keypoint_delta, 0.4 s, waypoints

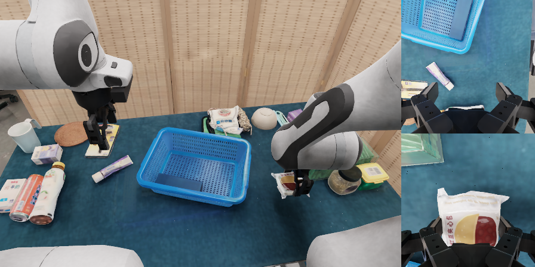R 289 651 455, -1 100 -1, 9 -1 -100, 74. L -227 415 435, -1 100 4, 5 4 -100, 85. Camera 737, 0 69 72, 100 0 0

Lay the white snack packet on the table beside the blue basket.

R505549506500500506502501497
